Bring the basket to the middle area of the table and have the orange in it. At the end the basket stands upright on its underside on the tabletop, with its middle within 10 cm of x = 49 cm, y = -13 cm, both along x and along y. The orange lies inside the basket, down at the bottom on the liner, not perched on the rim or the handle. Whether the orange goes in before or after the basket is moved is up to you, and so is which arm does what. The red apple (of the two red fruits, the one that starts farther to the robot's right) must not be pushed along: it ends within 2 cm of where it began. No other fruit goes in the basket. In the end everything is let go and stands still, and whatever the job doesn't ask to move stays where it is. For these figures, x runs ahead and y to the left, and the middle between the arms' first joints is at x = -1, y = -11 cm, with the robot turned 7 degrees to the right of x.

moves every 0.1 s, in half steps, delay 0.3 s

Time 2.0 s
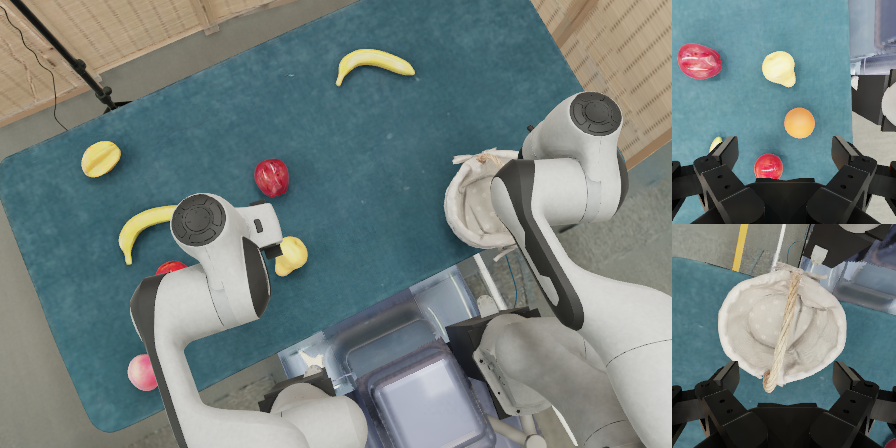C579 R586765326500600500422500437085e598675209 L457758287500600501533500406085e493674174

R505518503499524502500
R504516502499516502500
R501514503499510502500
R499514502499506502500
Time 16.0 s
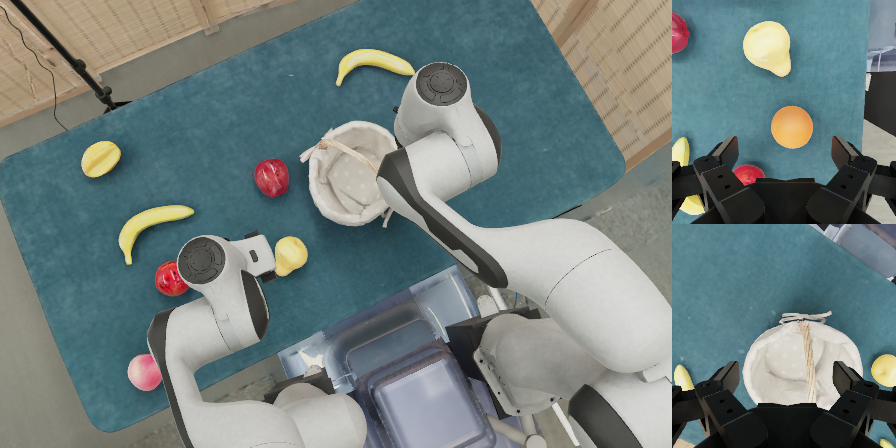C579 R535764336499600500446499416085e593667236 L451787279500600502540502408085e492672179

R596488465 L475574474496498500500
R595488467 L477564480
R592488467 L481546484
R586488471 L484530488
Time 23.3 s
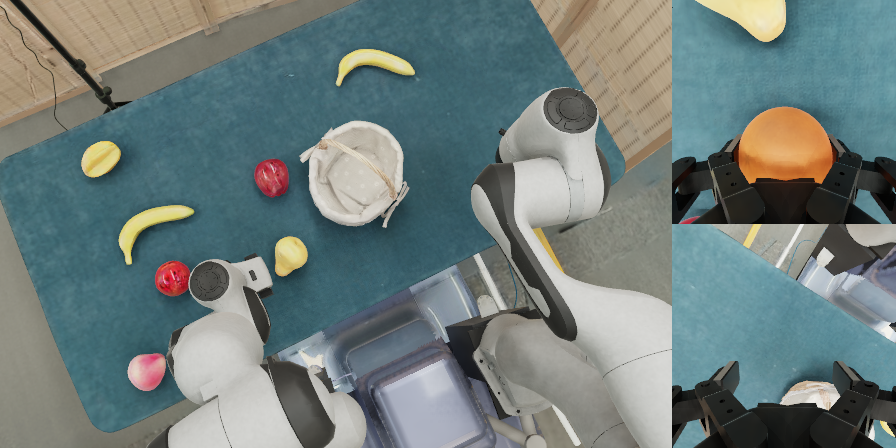C579 R575759325500600500446500416085e600675209 L446825274500600500542500409070e474668221

L496386498
L494418495502500505490
L495452493501498507490
L494482490499498506490
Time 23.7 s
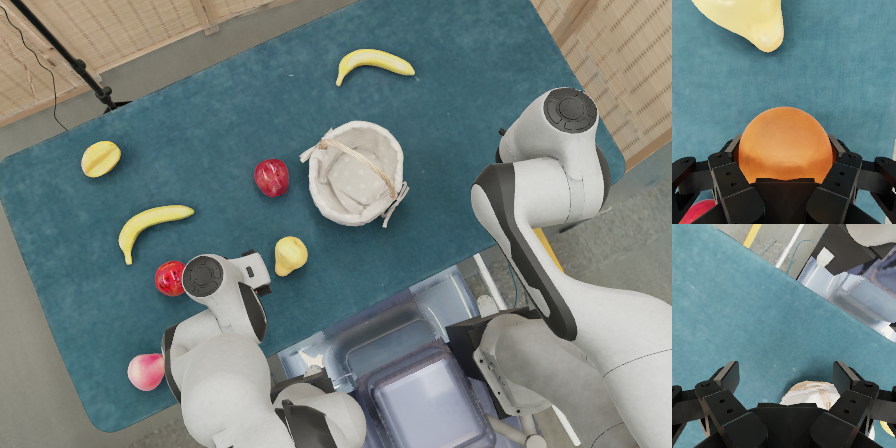C579 R575759325500600500446500416085e600675209 L447815274502600499542498409070e479666208

L496500489497498505490
L496506489496498504490
L495504493496498504490
L494502495
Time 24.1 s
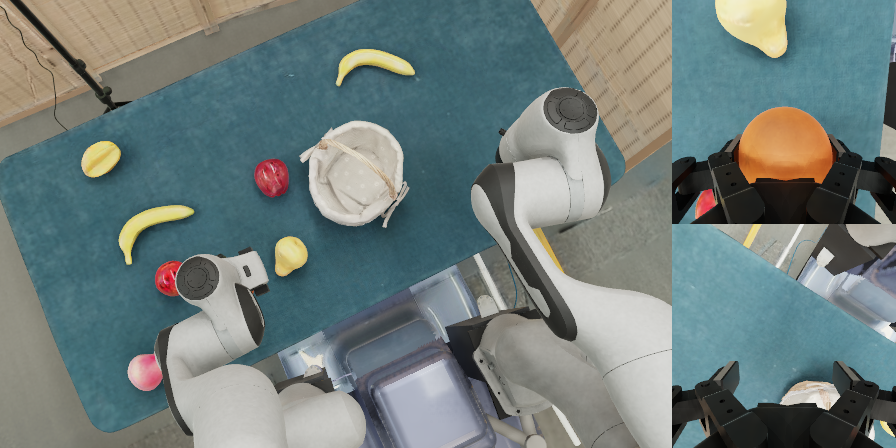C579 R575759325500600500446500416085e600675209 L447806275501600502541501409070e485667195

L495502497
hold
hold
hold
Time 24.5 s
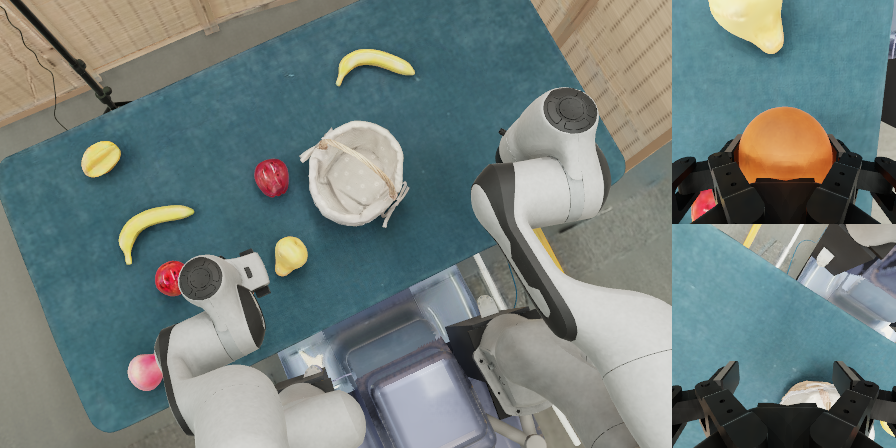C579 R575759325500600500446500416085e600675209 L446807273500600501542501409070e486667195

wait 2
L512482512498498499490
L523462525498494499490
L540426549499490502490
L557394570501488503490
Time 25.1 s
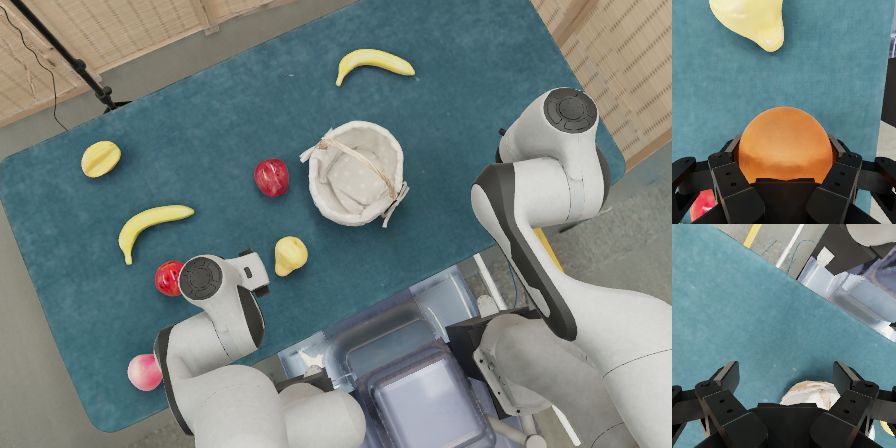C579 R575759325500600501446500416085e600675209 L446807273499600500542500409070e486667195

L573372583504488502490
L584360588504486500490
L587360586505486498490
L587364581504486496490
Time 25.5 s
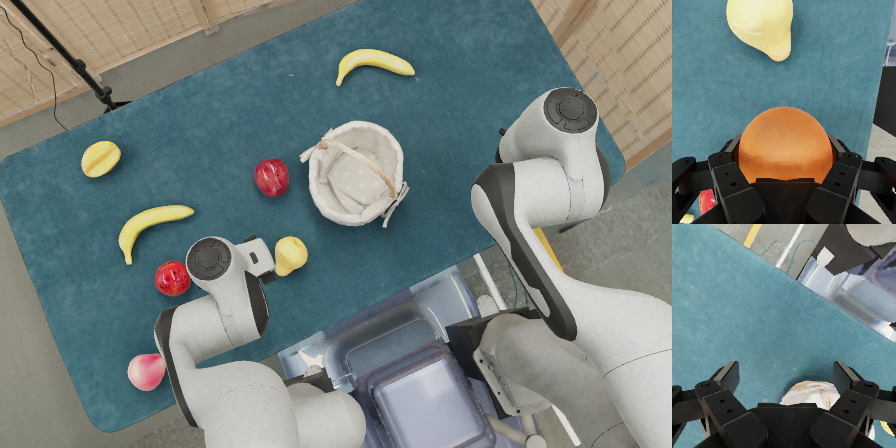C579 R575759325500600501446500416085e600675209 L448801277498600496546498411070e488667193

L587368581504486496490
L587372581503486495490
L595380587501484494490
L601390594501484494490
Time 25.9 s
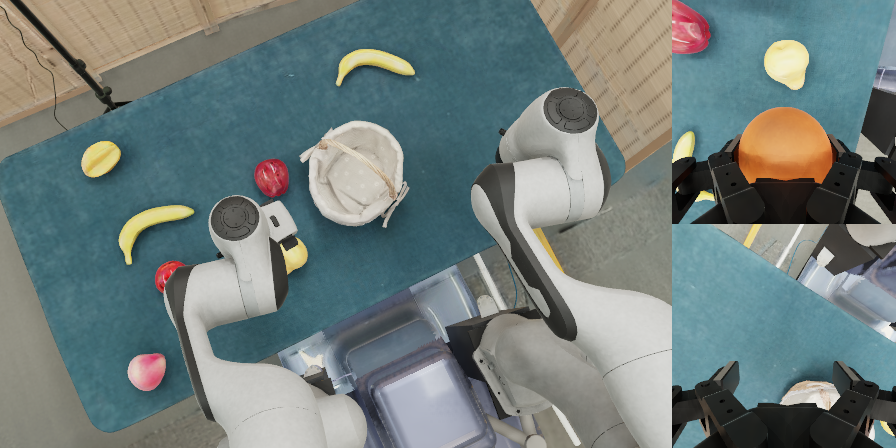C579 R575759325500600501446500416085e600675209 L458782289494600496553500415070e492669187

L601418594499488493490
L596446594498490490490
L591468592495490488490
L572486571495494487490
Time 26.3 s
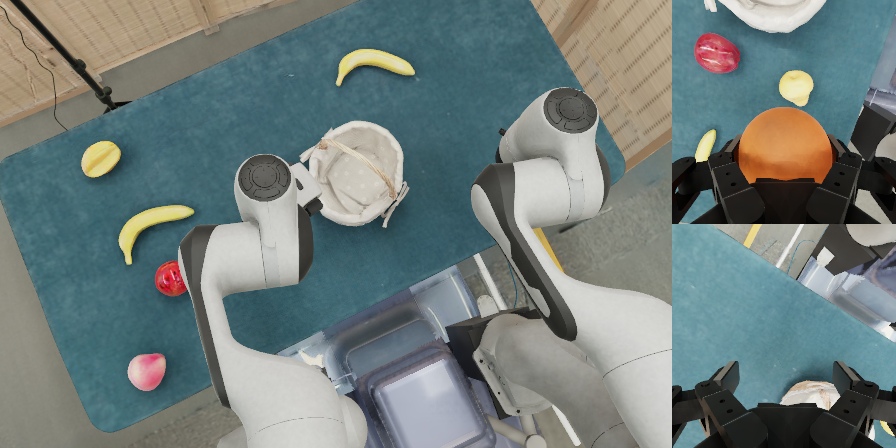C579 R575759325500600501446500416085e600675209 L470761301491600497561503421070e494669188

L574494572495494487490
L577496574495494488490
L585494580496492489490
L574494566495494491490
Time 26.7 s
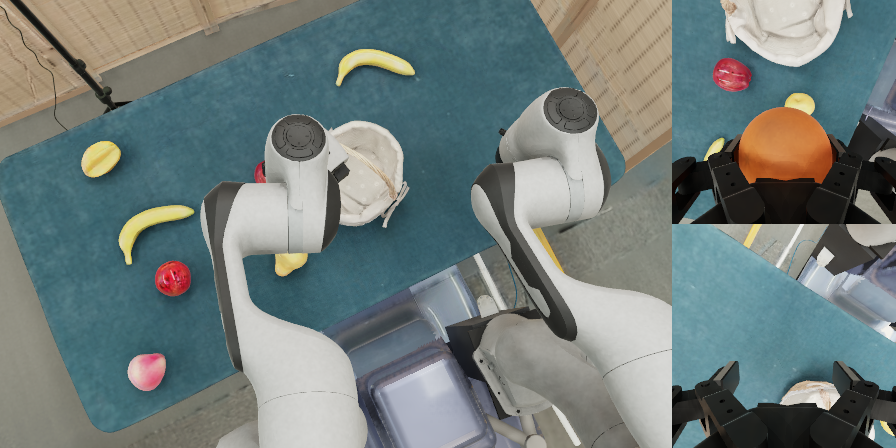C579 R575759325500600501446500416085e600675209 L478755310490599496565504424070e493668195

L574494570495494491490
L574496572496494494490
L578496581496494494490
L566496569496498496490
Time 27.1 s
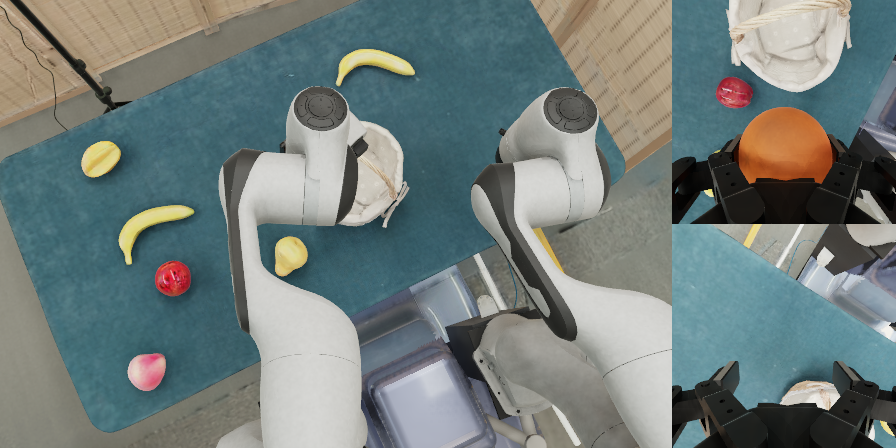C579 R575759325500600501446500416085e600675209 L487755320492600495569502427070e490666205

L568498570496496496490
L570498575495496497490
L576498580496494498490
L566498569
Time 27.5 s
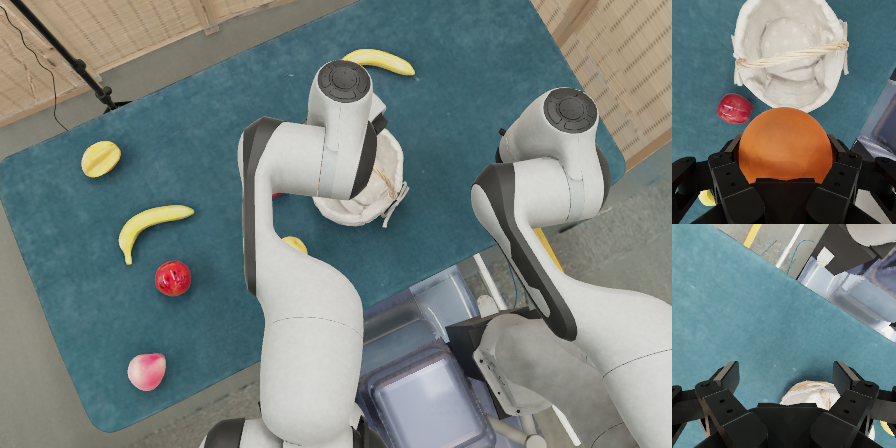C579 R575759325500600501446500416085e600675209 L496755329493600494572501430070e488667215

L570504570496496496490
L571510573496494496490
L576512580495492497490
L566512566495496497490
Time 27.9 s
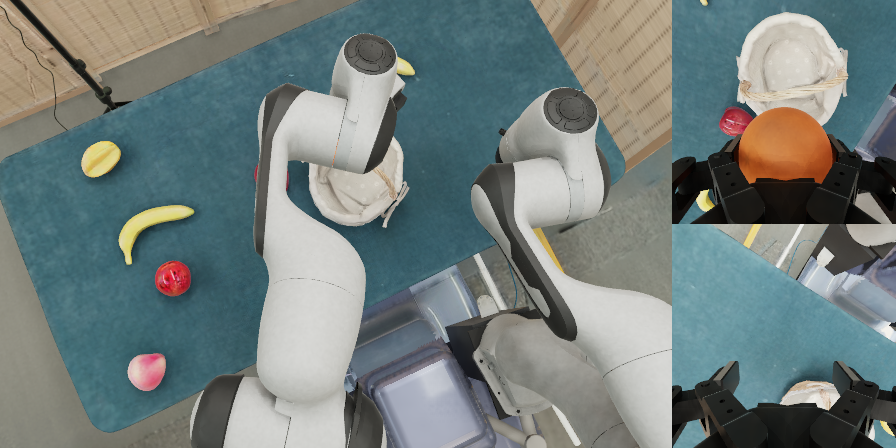C579 R575759325500600501446500416085e600675209 L504755338492599494575502433070e486668226

L562532560495494497490
L557552555495492497490
L556568554496490498490
L548554544496494498490
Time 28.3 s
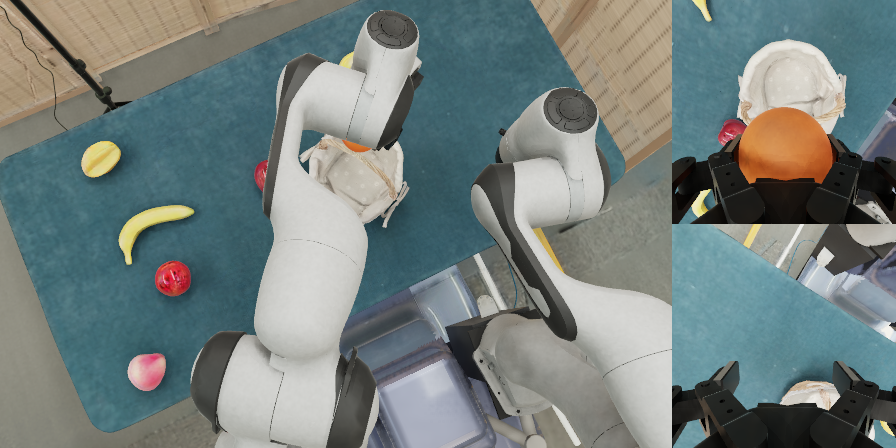C579 R575759325500600501446500416085e600675209 L511757346492599492578501437070e484672237

L540564536499496497490
L531566529499496497490
L524566523501496498490
L520562519
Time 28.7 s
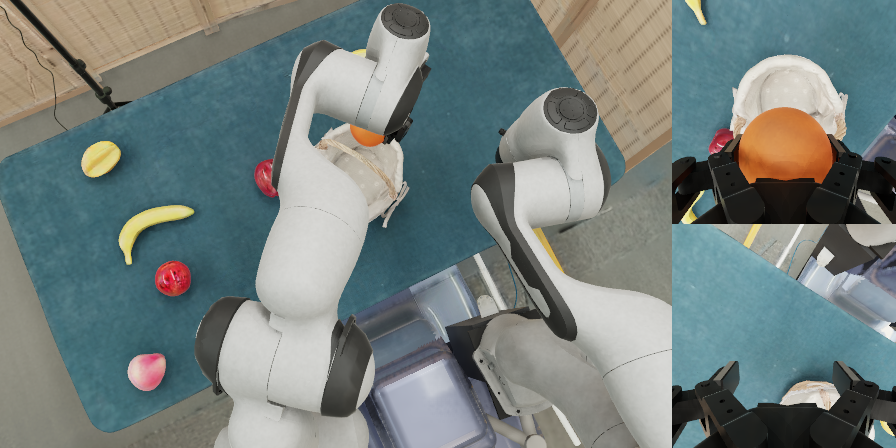C579 R575759325500600501446500416085e600675209 L516765351492599489581500442070e484676246

L520550514503498499490
L520542510
L518534509503498499490
L517530506
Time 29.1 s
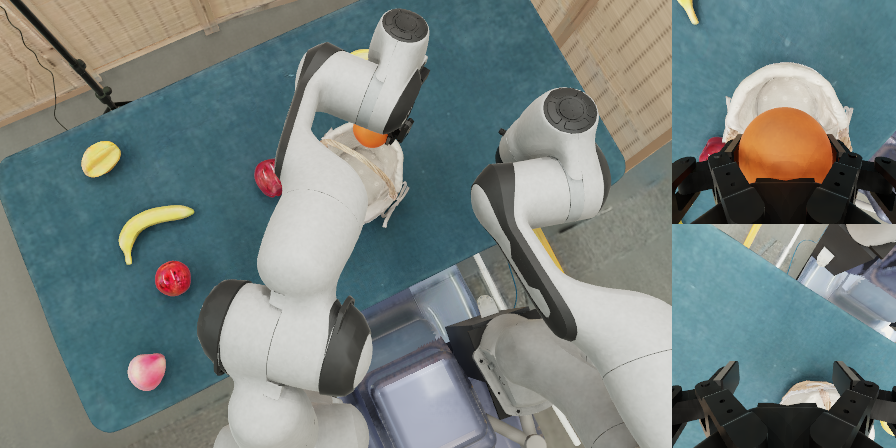C579 R575759325500600501446500416085e600675209 L517775353492599488583500444070e483679251

L514528507
L514528507
L514528507
L516528508503500499490
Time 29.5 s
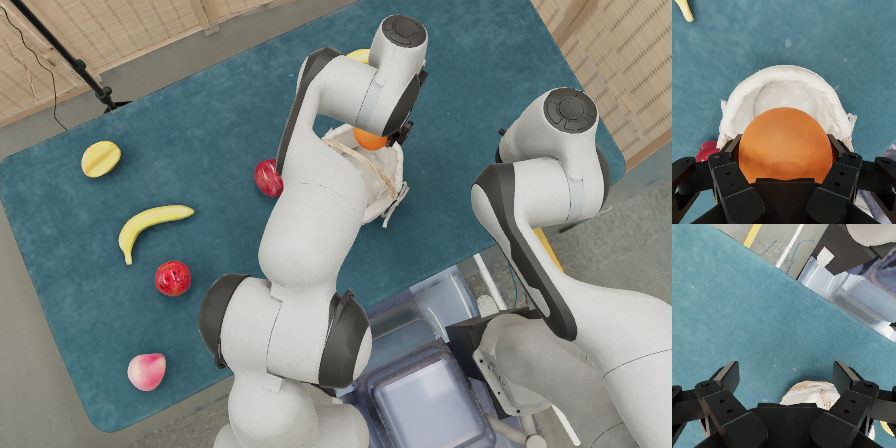C579 R575759325500600501446500416085e600675209 L517779354492599487584500446070e483680253

L516526508
L516520508
L516514508
L516510508
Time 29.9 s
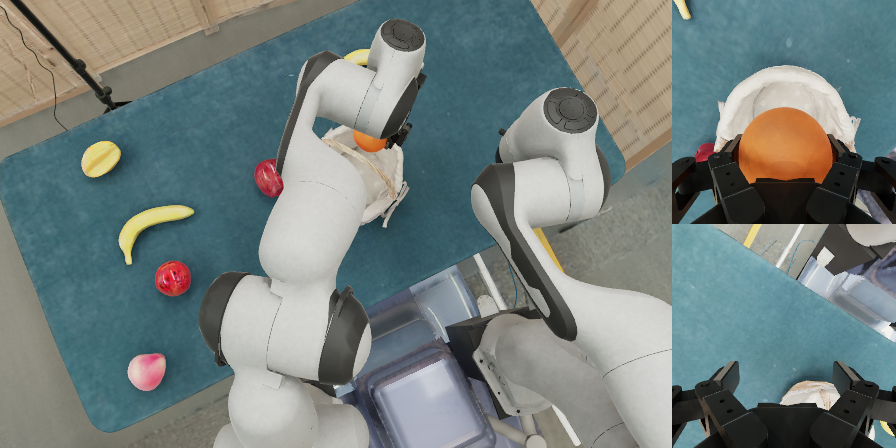C579 R575759325500600501446500416085e600675209 L517782353492599487585500447070e483681254

L516506508
L513506504
L510504503
L504502502
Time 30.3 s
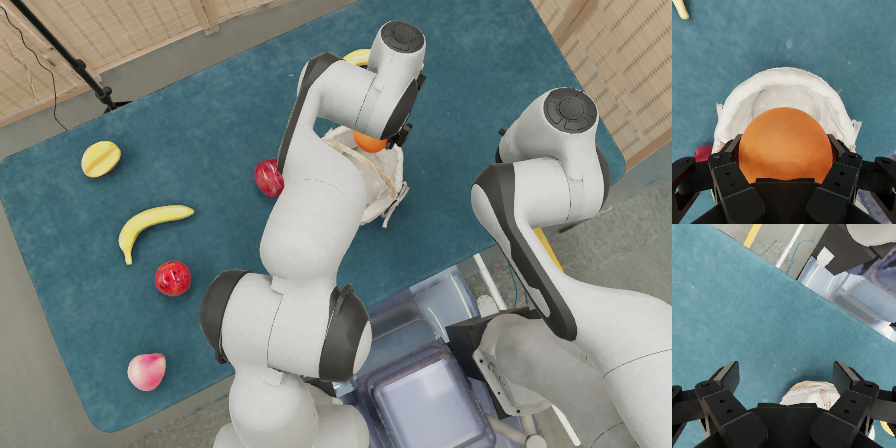C579 R575759325500600501446500416085e600675209 L518784354492599488585500447070e483681255

hold
hold
hold
hold
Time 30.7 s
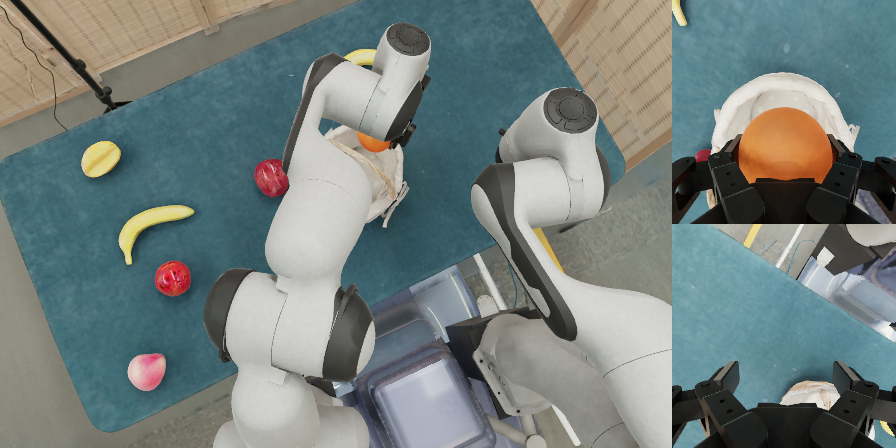C579 R575759325500600501446500416085e600675209 L519784354492599489584501446070e484682255

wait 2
L494520490491500505490
L487540480482500509490
L478564469472500515490
L470580465467502522490
L478562480475500519490
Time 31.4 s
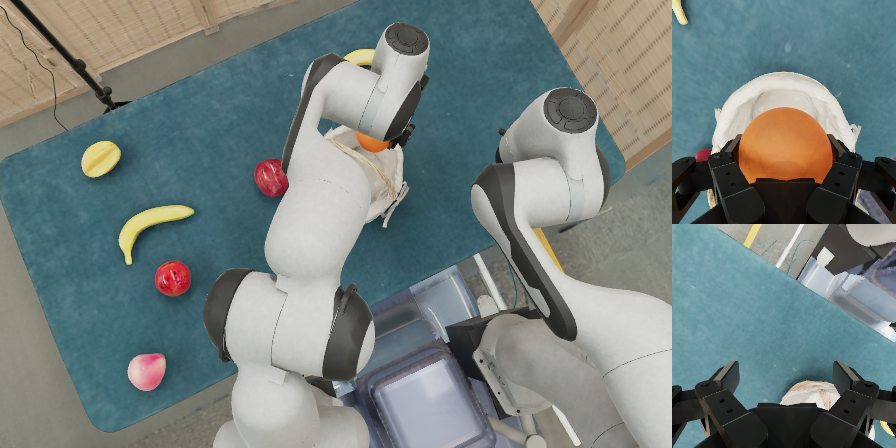C579 R575759325500600501446500416085e600675209 L519785354492599488584501446070e484682255

L480558481479504514490
L478554480480510513490
L472552471479514512490
L469552467478518509490
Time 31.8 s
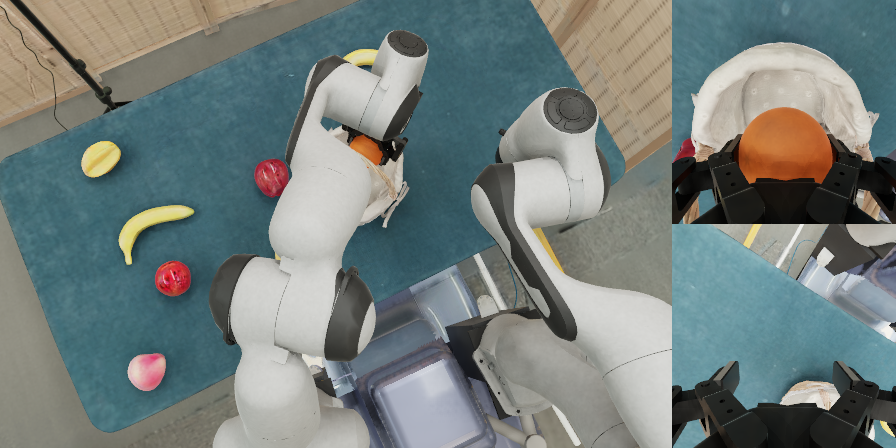C579 R575759325500600500446500416085e600675209 L515796348485595474584498446070e485687261

L469548467479528503490
L470546470479536498490
L470540470478540496490
L473536469479542494490
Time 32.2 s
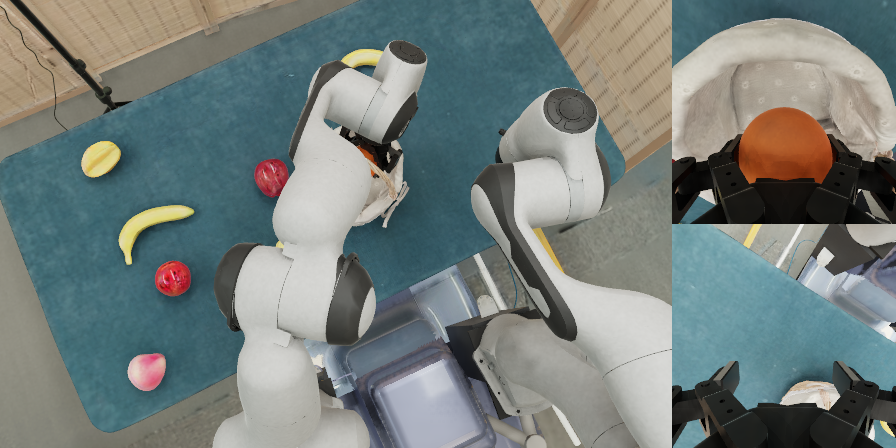C579 R575759325500600501446500416085e600675209 L512805343480592466581496442070e485691266

L478522476485532495490
L480518481486532493490
L481514484488532492490
L480514486489532490490
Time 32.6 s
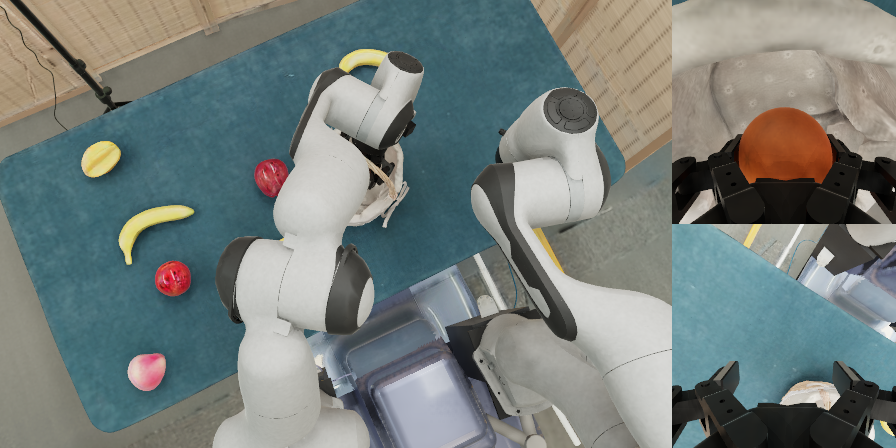C579 R575759325500600501446500416085e600675209 L510813340476589462570488429070e485694269

L483510489490524493490
L485512490493522492490
L488514492493522492490
L488516492492524489490
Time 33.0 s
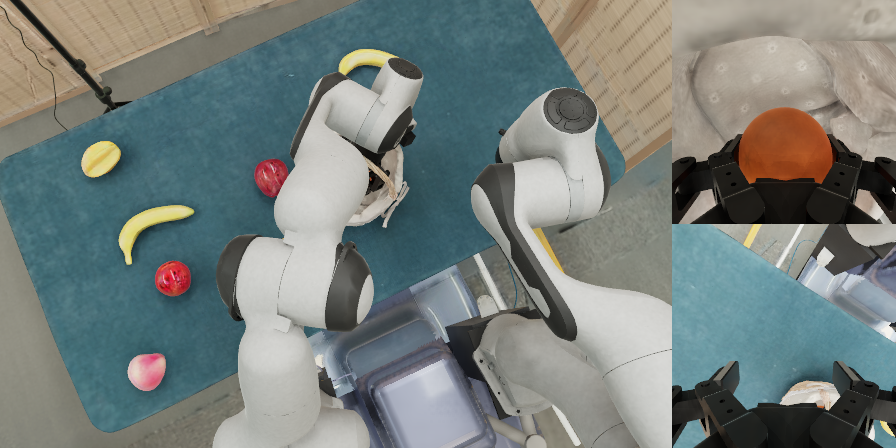C579 R575759325500600501446500416085e600675209 L509816338474588460559481421070e485695269

L489516490492524489490
L490514493493520492490
L491508496496514494490
L492504498497510496490
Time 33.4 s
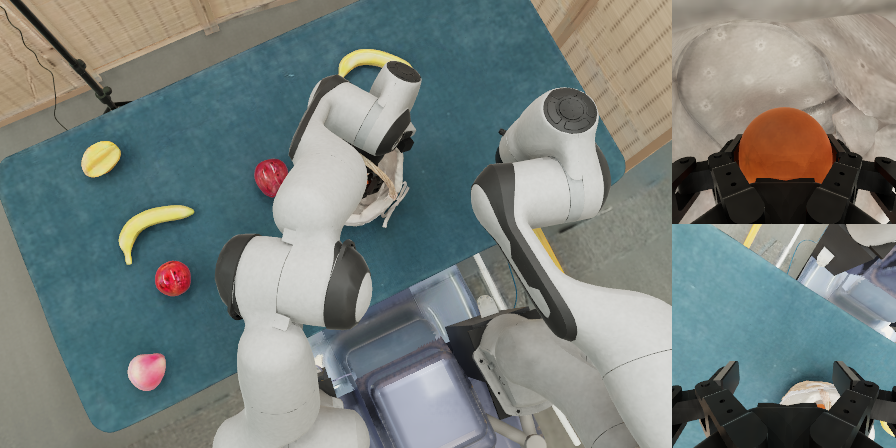C579 R575759325500600501446500416085e600675209 L508818336474587459550476417070e484696270

L494500499499506497490
L494498499499506497490
L494498499
L494498499
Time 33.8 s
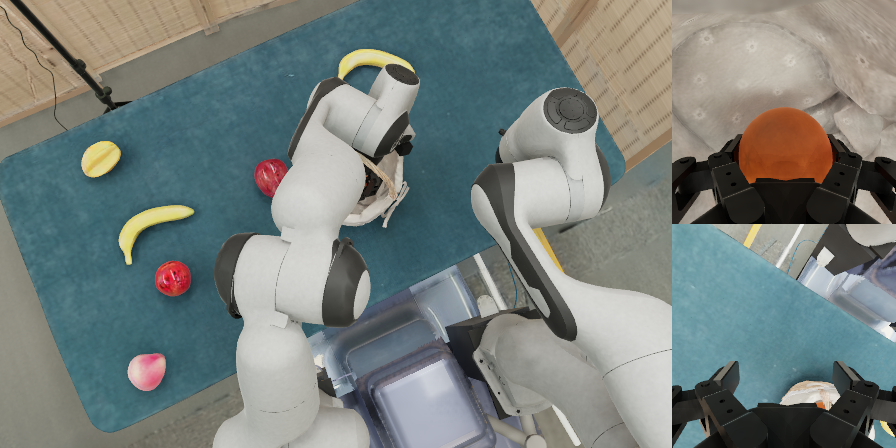C579 R575759325500600501446500416085e600675209 L507819336474587459546474415070e484696271

L495500497
hold
hold
hold
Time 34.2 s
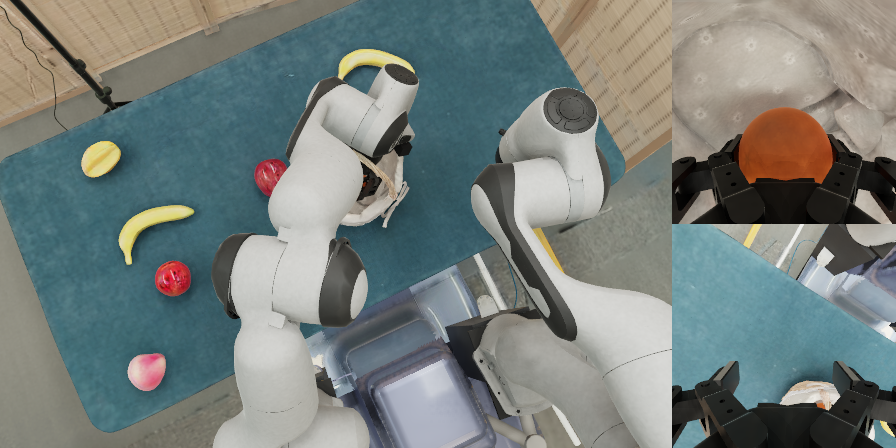C579 R575759325500600501446500416085e600675209 L507819336474587459544473414070e483696271

hold
hold
L499498502502500501516
L499498502502500501516
L500498500500500500516
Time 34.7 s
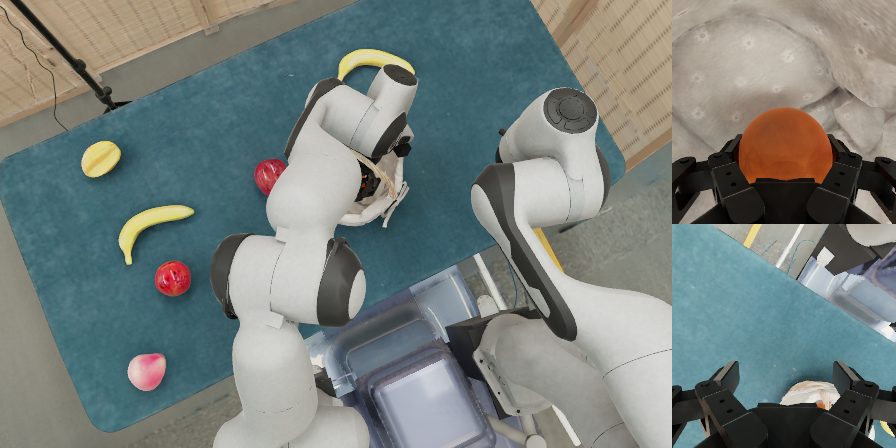C579 R575759325500600501446500416085e600675209 L506819336474587459543472414070e482696271

L500498500499500502512
hold
hold
hold
